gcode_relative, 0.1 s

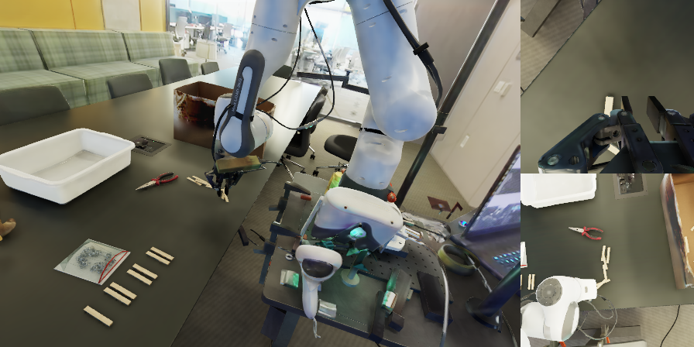R 418 -2 64, -1 -1 -100, 66 75 -1, 21. Camera 89 662 599, 25 -82 -51, -91 -38 16

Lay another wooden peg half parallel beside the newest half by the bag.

G91 G1 X-0.9 Y-5.4 Z-1.8 A0.0 B0.0 C-0.4 S20.2
